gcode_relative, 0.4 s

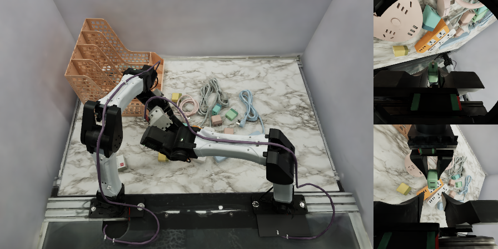R 230 72 166, 79 10 -61, 46 -75 47, 50. L 288 92 139, -21 -60 -77, 46 -76 46, 27. Camera -180 46 948, 50 -1 -87, -2 -100 0

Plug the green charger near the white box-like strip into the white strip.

T1 G91 G1 X9.5 Y5.2 Z-3.6 A0.7 B-0.3 C0.5 S49.8
T2 G91 G1 X0.0 Y0.0 Z0.0 A0.0 B0.0 C0.0 S0.0
